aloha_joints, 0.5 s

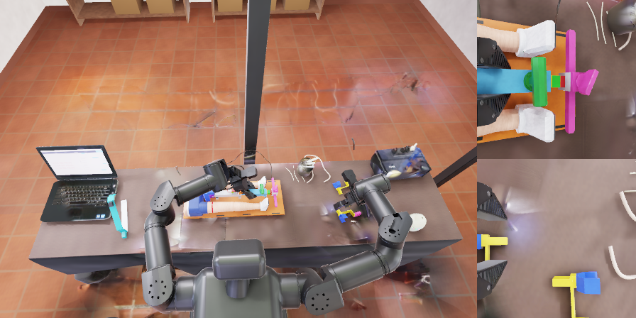R joints -127 -75 144 -79 -77 59 32, 409 -560 57, 8 12 -99, 25 -96 -10, 54. L joints -87 17 -93 -78 50 45 -41, 493 -104 89, 0 -50 -87, -100 0 0, 30. Camera -82 -1 1339, 53 -2 -84, -4 -100 0
[-1.524, 0.304, -1.620, -1.365, 0.872, 0.793, -0.722, 0.28, -2.215, -1.301, 2.519, -1.379, -1.350, 1.032, 0.559, 0.50]

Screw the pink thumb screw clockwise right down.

[-1.498, 0.297, -1.631, -1.346, 0.857, 0.769, -0.711, 0.17, -2.215, -1.301, 2.519, -1.379, -1.350, 1.032, 0.559, 0.51]
